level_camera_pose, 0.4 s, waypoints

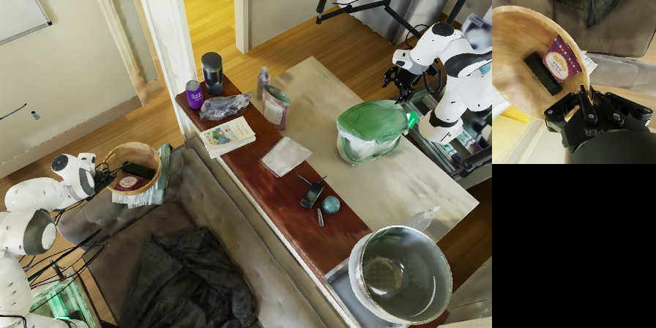R -651 1391 709, 9 96 25, -74 23 -63, 14. Camera 1498, 0 86 50, 100 0 0
R337848427509596525426523437014

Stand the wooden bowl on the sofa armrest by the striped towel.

R337848427509596525427523436050
